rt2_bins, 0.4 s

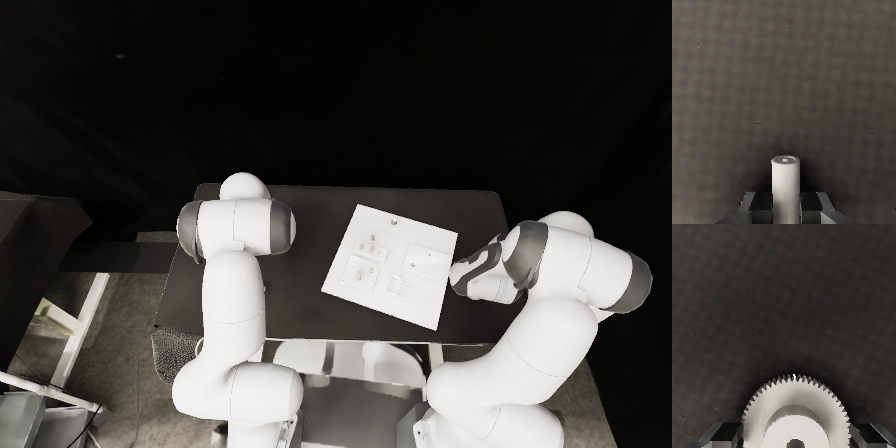R 419 -376 23, 0 0 -100, -24 -97 0, 57. L 547 350 16, 0 0 -100, 81 -59 0, 14. Camera -145 49 1152, 57 4 -82, 7 -100 1

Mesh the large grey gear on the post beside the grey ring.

0 129 128 128 128 128 128 68 128 128 128 128 128 128 255
